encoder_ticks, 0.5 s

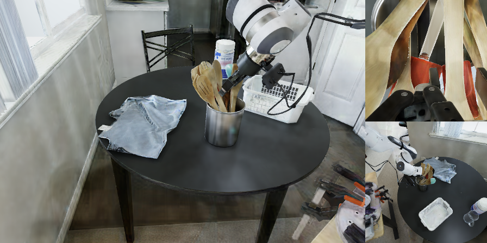R joints 27 24 -16 -126 102 171 -103, 603 52 213, 50 17 -85, -31 95 1, 38. Camera 70 654 607, 65 -51 -56, -60 -80 2
2353,2316,1863,613,3214,3989,877,38

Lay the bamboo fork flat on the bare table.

2352,2387,1865,674,3258,3984,845,38
